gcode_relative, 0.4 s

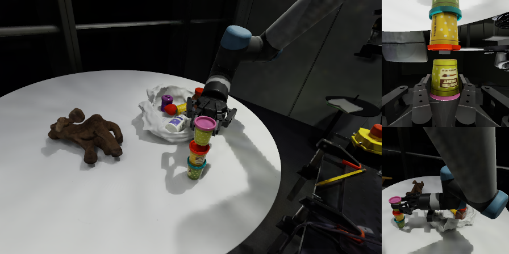R 471 131 158, -42 90 -14, -91 -42 0, 41. Camera 280 486 420, 45 -70 -56, -77 -62 15

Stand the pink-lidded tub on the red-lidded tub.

G91 G1 X2.3 Y-0.5 Z-12.3 A0.8 B0.2 C-0.1 S1.2
